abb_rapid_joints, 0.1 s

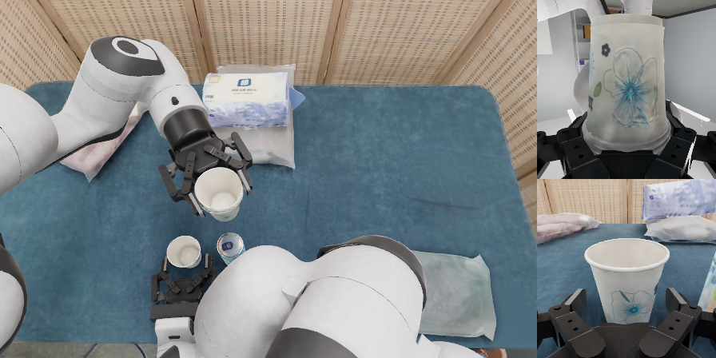R joints 19 49 44 -137 -134 85 110, 369 164 30, 96 11 -27, 12 -99 1, 85. L joints 17 35 -24 -93 -46 51 -92, 413 49 353, -86 -51 6, 51 -86 -1, 70. Camera 245 -20 862, 37 0 -93, 5 -100 1
T_ROB_R: MoveAbsJ [18.8,49.2,44.5,-137.0,-133.5,85.0,109.6], vmax, fine, tool0;
T_ROB_R: g_MoveTo 84.6;
T_ROB_L: MoveAbsJ [16.8,34.9,-23.7,-92.9,-45.7,50.5,-92.3], vmax, fine, tool0;
T_ROB_L: g_MoveTo 70.0;

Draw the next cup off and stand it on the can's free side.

T_ROB_R: MoveAbsJ [17.0,43.5,50.4,-143.5,-129.2,83.3,110.7], vmax, fine, tool0;
T_ROB_R: g_MoveTo 85.0;
T_ROB_L: g_MoveTo 69.6;
